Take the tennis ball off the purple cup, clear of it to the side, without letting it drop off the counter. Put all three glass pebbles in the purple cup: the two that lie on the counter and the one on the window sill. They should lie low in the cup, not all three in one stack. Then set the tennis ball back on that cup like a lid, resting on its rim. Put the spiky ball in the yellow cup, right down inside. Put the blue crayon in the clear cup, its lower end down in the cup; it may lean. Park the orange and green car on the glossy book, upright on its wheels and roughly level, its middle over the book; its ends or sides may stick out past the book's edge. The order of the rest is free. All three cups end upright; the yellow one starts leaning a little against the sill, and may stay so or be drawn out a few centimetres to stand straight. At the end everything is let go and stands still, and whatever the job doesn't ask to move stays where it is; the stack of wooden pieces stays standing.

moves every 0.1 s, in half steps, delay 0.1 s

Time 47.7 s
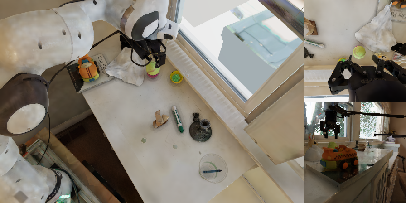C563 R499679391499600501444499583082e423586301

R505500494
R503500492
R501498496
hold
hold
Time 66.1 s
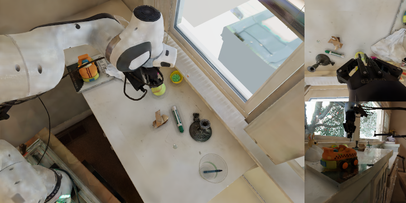C563 R498674362503600502442500582019e411577281

R515502609493502507490
R514508611495504506490
R514514611495504506490
R511526604495504506490
R510536599495504506490
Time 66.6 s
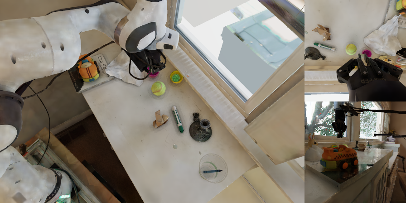C563 R500675380503600502442500582019e418581292

R506532573495504506490
R505542555495502506490
R502544541495502506490
R500544534496504505490
R499536532496504505490
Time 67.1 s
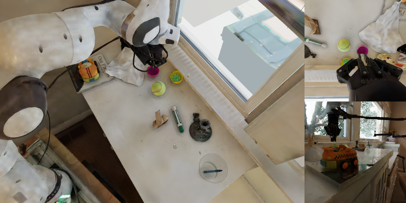C563 R501683388501600500442500582019e423585300

R498534530
R499530529
R498528526
R498526523
R496522522
